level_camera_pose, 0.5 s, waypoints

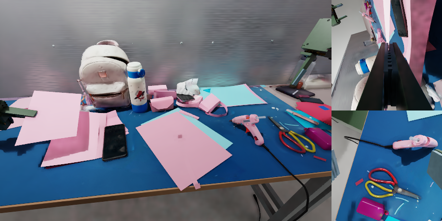R 388 163 340, -31 94 -15, -42 0 91, 86. L -429 266 368, 94 29 16, -32 93 20, 1. Base. Head 0 34. Camera 394, 0 57 82, 100 0 0
R597541335469594485458500591086 L393567342594529516468593520001 B500500500 E500500

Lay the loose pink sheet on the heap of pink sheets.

R597541335469594486458499591086 L397578343594529516468593520000
